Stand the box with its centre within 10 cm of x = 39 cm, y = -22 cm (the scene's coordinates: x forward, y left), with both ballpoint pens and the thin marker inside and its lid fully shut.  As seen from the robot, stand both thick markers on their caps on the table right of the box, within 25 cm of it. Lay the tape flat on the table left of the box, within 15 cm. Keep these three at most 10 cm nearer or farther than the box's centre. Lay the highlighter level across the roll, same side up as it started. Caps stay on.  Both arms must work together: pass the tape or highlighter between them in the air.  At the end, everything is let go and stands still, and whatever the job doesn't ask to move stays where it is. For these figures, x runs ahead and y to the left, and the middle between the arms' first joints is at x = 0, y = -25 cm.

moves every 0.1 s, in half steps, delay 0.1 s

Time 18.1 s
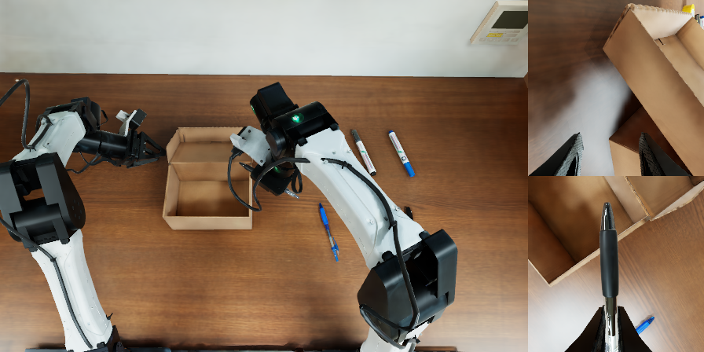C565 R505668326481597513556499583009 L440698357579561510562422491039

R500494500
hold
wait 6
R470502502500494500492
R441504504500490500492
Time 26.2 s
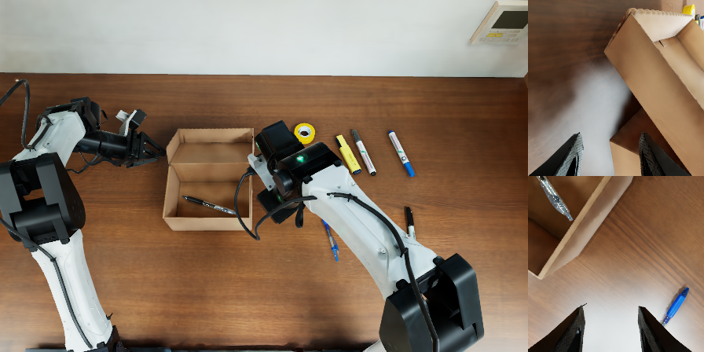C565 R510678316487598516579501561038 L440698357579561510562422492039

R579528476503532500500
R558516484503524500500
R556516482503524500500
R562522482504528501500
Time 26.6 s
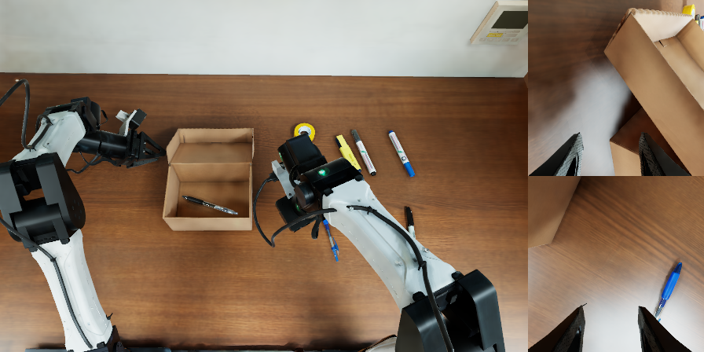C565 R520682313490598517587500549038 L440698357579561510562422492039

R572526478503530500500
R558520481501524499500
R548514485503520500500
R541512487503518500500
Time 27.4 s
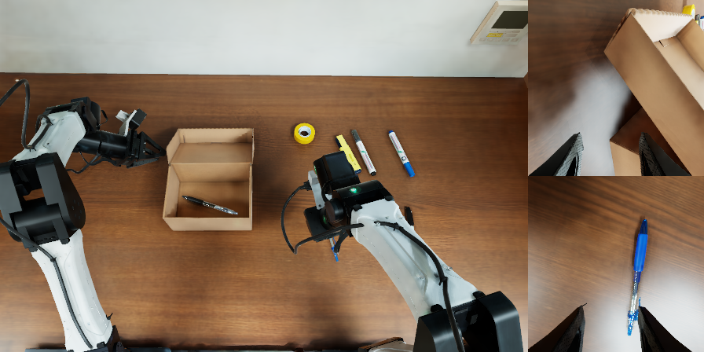C565 R535690309494598518596500529038 L440698357579561510562422492039

R521504493503508500500
R521504493503508500500
R521502493506508500500
R518502493506508500500
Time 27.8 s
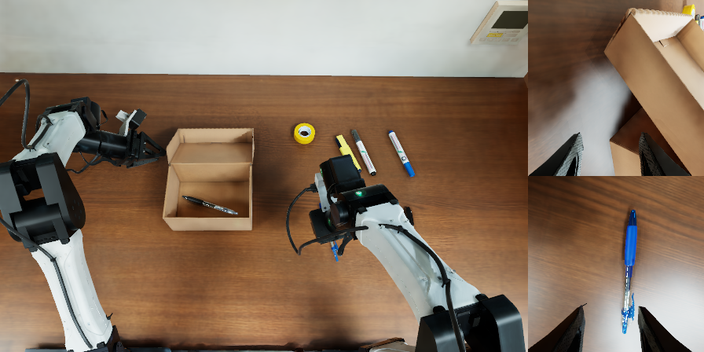C565 R538691308495598518597500525038 L440698357579561510562422492039

R514498494504506499500
R511498497
R508496497
R507496498
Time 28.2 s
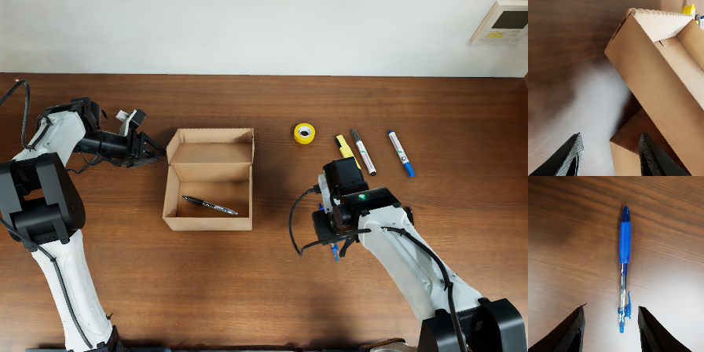C565 R539692308496598519597500523038 L440698357579561510562422492039

R506496497
R506496497
R506498497
R504498499
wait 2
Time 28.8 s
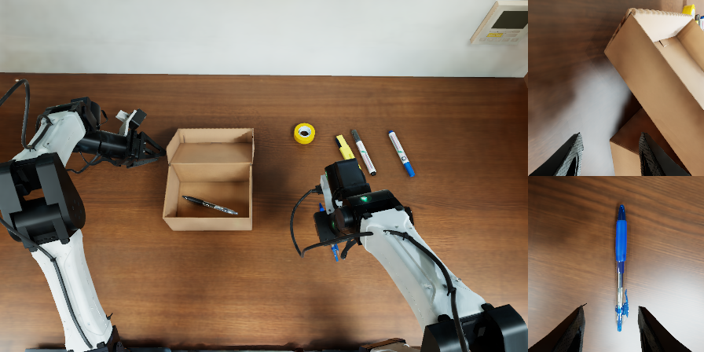C565 R540691308496598520598499522038 L440698357579561510562422492039

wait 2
R504524507
R509542514500498500500
R511548508
R507554498490494499500
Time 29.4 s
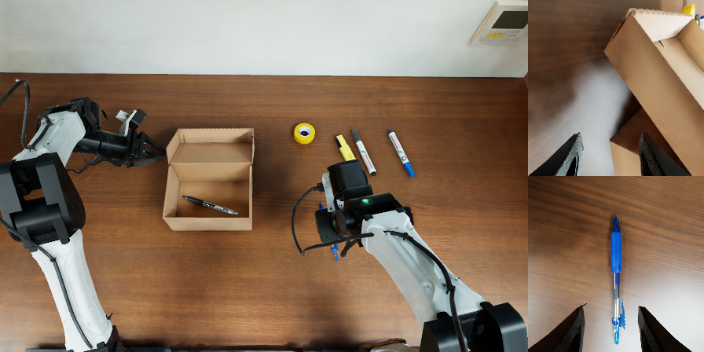C565 R541693310496597524598499520038 L440698357579561510562422492039

R503550497492494500500
R500546497492494500500
R499542496492494500500
R497538494492494500500
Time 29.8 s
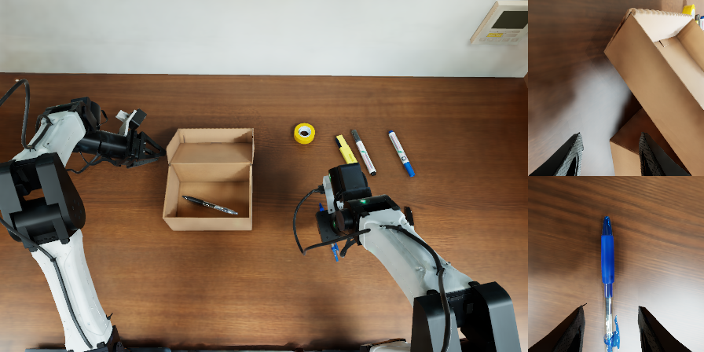C565 R542699312497597524598499520038 L440698357579561510562422492039

R497534494492494500500
R498530493492494500500
R497530494494494500500
R497532494494494500500
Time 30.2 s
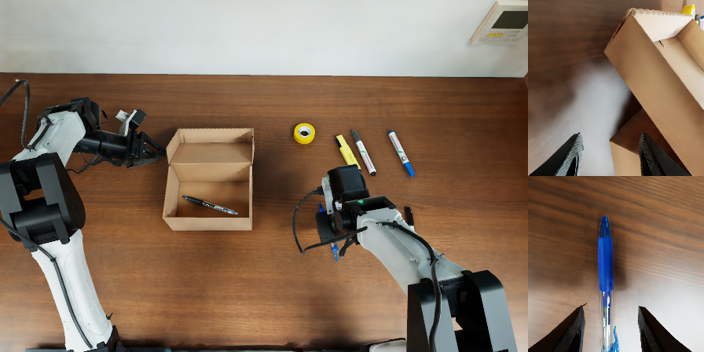C565 R542702312497597524598498520038 L440698357579561510562422492039

R497530492492494500500
R496524490492494500500
R497518492492496500500
R496516493493496502500
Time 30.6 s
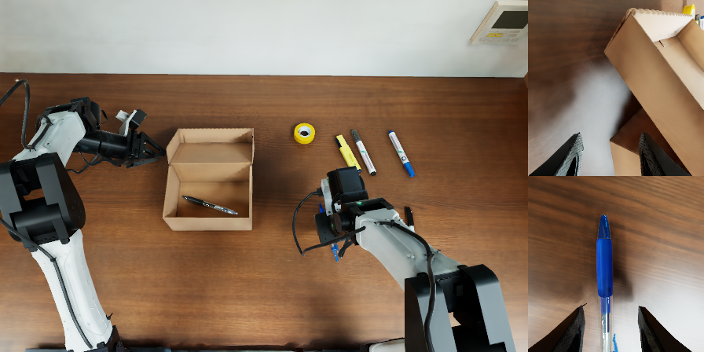C565 R542704312497597524598498521038 L440698357579561510562422492039

R496516493493496502500
R496516493493496502500
R497512494494496500500
R497506497
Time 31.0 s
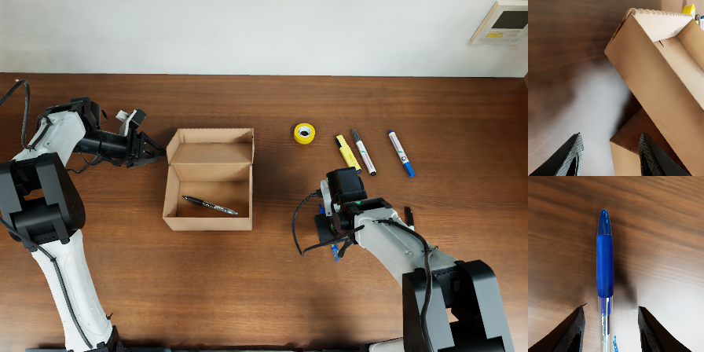C565 R542705312497598521598499521038 L440698357579561510562422492039

R497502500
hold
hold
hold
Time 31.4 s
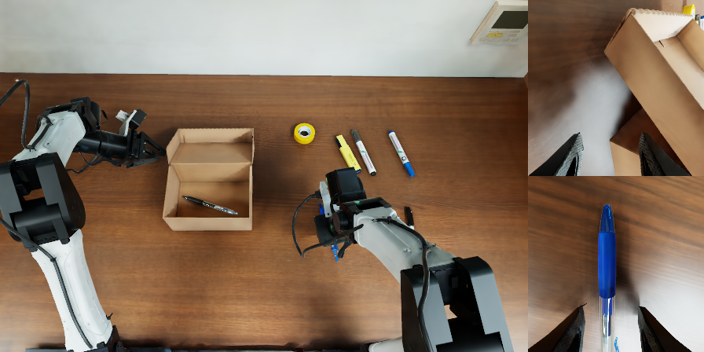C565 R542706311496598520597499522038 L440698357579561510562422492039

hold
R499498501500500500461
R499498501500500500461
R499498501501500501486
R501498501501500499492
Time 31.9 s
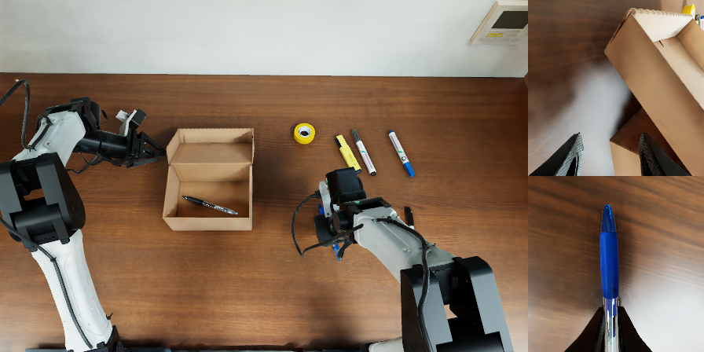C565 R542706311496598520597500523009 L440698357579561510562422492039

R501498501501500499492
R501498501501500499492
R492456500501494499492
R482412499503488500492
R456378519511476503492
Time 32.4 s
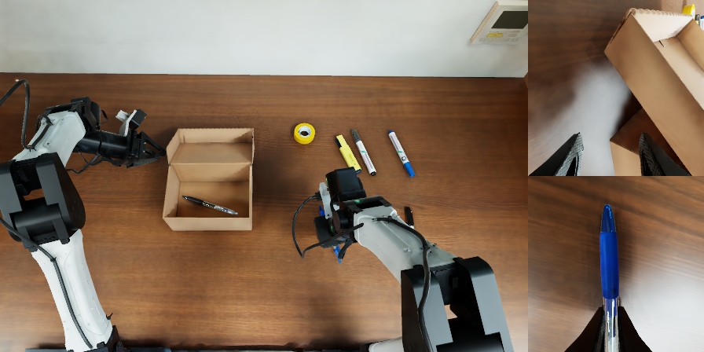C565 R542705308496599515597500523009 L440698357579561510562422492039

R430362543521466507492
R417370545518458507492
R414380536514456505492
R410382535514454505492
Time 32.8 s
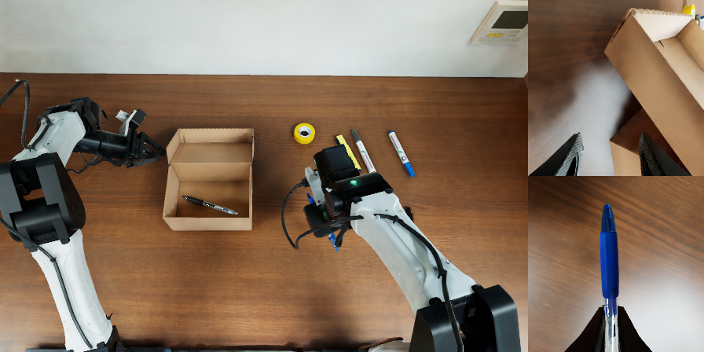C565 R533685312493598517592499539009 L440698357579561510562422492039

R406388534513452507492
R406422531509456506492
R407452529506458506492
R413472524504462504492
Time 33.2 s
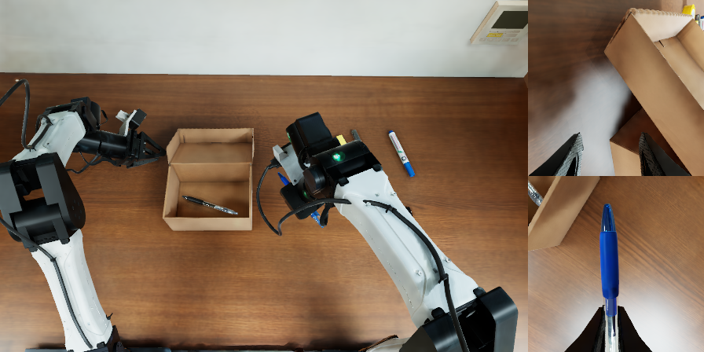C565 R519669317487597521580498559009 L440698357579561510562422492039

R413484521504466504492
R408488522504466504492
R406492522503466506492
R406496522501468504492
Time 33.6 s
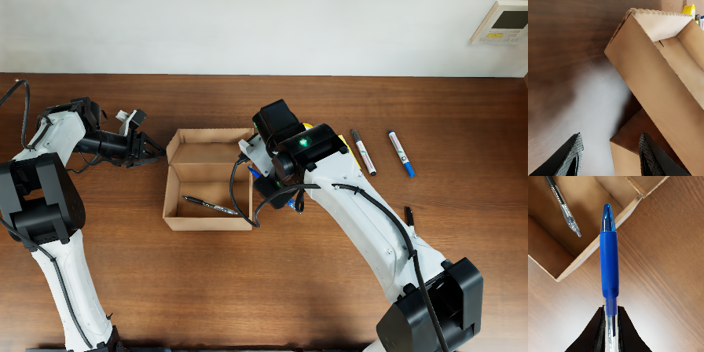C565 R505667322483596520568497573009 L440698357579561510562422492039

R407496521501468504492
R405494520504468504492
R405496520504466504492
R405496520504466504492
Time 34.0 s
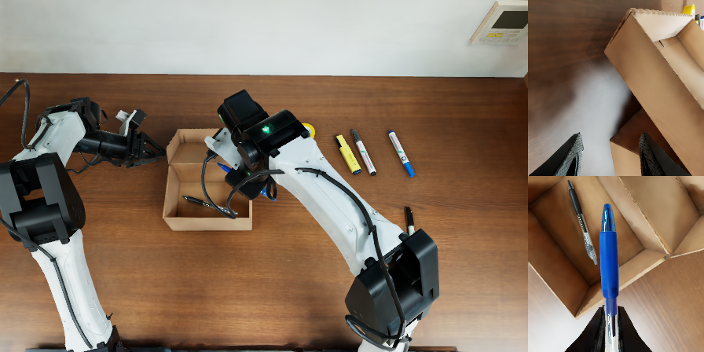C565 R491667326479596518556497583009 L440698357579561510562422492039

R405498520503466506492
R408510520501468504492
R410520518500468503492
R432544509497476500492
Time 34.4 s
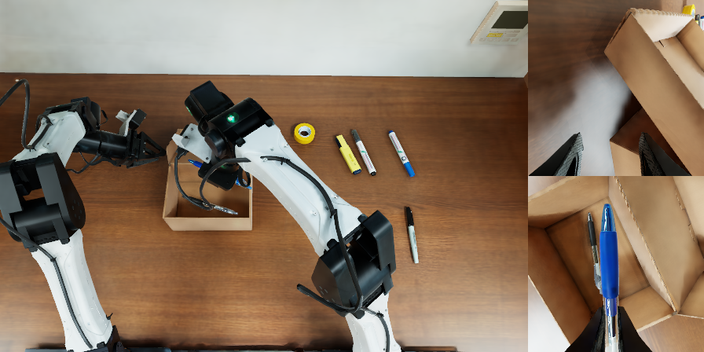C565 R478668330476596516542496591009 L440698357579561510562422492039

R453562502496482499492
R475570497494490497492
R483576497493494499492
R491590489491496497492
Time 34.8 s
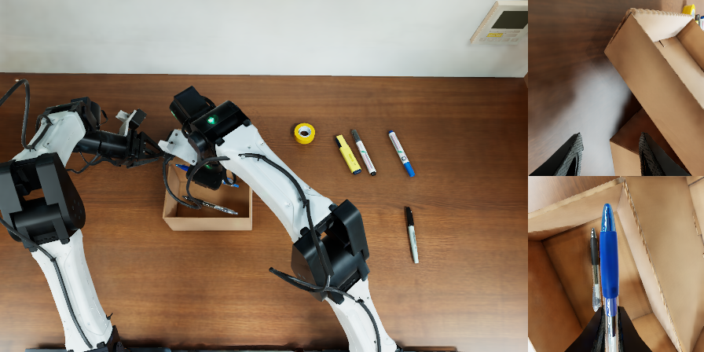C565 R471676333476596514535496594009 L440698357579561510562422492039

R494596486490496496492
R497574483490496496492
R496562484491496497492
R494556486494496500492
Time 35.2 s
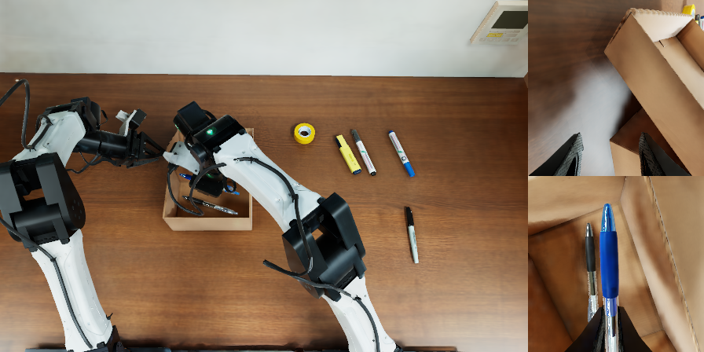C565 R471688333477597511535497594009 L440698357579561510562422492039

R494556486494496500492
R497556483493498499492
R497542486494498500492
R497538486494498500492
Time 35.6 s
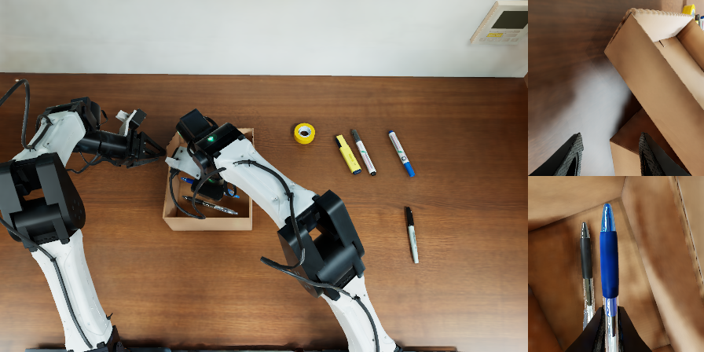C565 R471693333477597512534497594009 L440698357579561510562422492039

R497536486494498500492
R497536486493498499492
R497538486493498499492
R497540486494498500492
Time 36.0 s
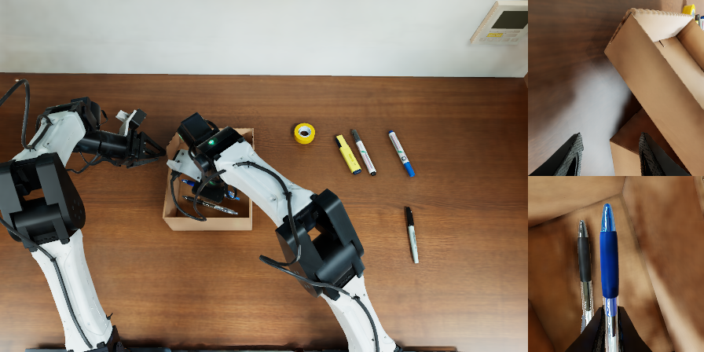C565 R471696333477597512534497594009 L440698357579561510562422492039

R497538486494498500492
R498532484493498499492
R497524486494498500492
R496520487
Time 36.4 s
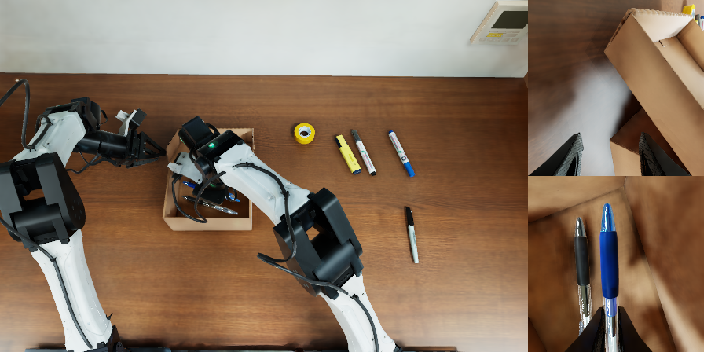C565 R471699333477597511534497594009 L440698357579561510562422492039

R496520487
R497518486
R497518486
R496516487
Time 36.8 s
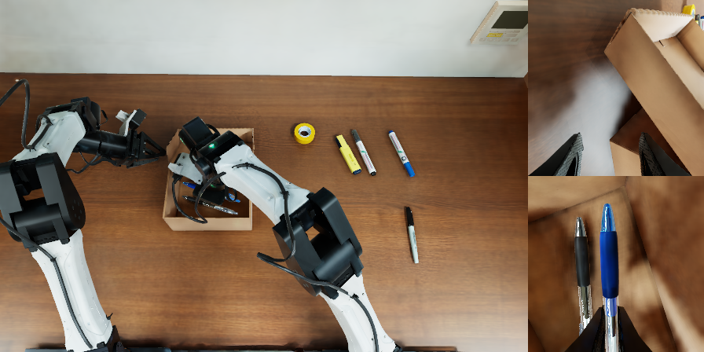C565 R471699332477597511534497594009 L440698357579561510562422492039

R494510492
R497506494
R497502497
hold
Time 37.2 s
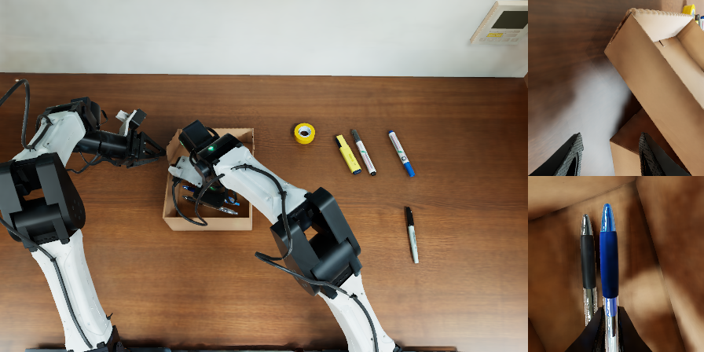C565 R470701331477597509533499594009 L440698357579561510562422492039

hold
R500500500500500500531
R500500500500500500531
R500500500500500500520
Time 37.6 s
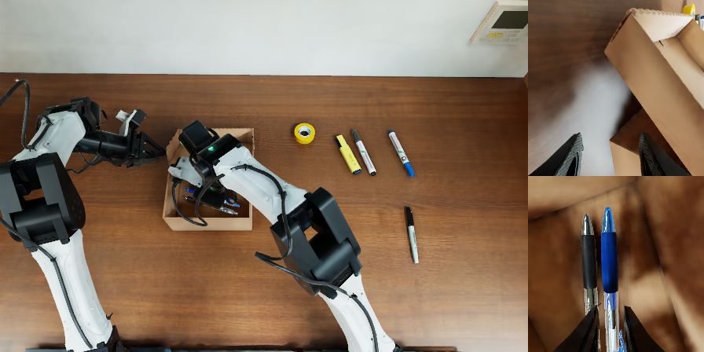C565 R470701331477597509533499594028 L440698357579561510562422492039

hold
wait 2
R503482500
R504464499
R507432498
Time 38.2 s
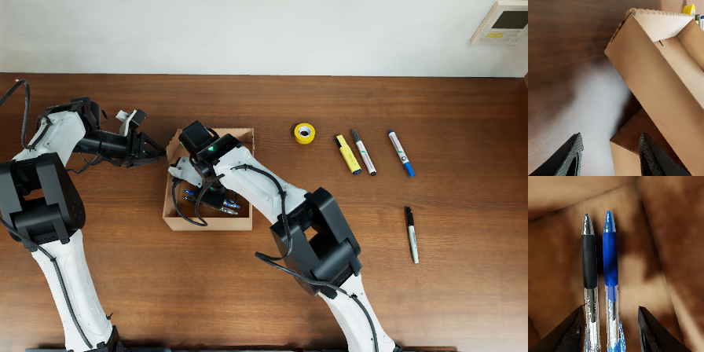C565 R471701330478597508533500594038 L440698357579561510562422492039

R503398506
R497354517510502507500
R499324518513502510500
R495354523516502513500
